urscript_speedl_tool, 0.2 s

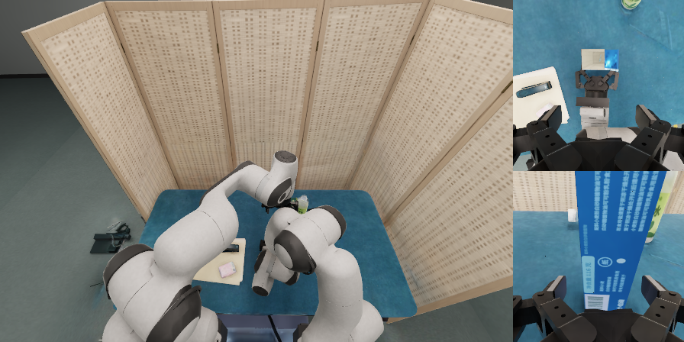R 87 1102 532, 27 39 88, 96 -10 -25, 85. L 81 781 490, 0 100 0, 97 0 -25, 85. Camera 1144, -1 73 69, 100 2 0

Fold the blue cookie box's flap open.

speedl(in_tool([0.000, 0.006, -0.130, 0.00, 0.00, 0.00]), a=5) # right
rq_move(1) # right
speedl(in_tool([0.000, 0.000, 0.000, 0.00, 0.00, 0.00]), a=5) # left
rq_move(0) # left
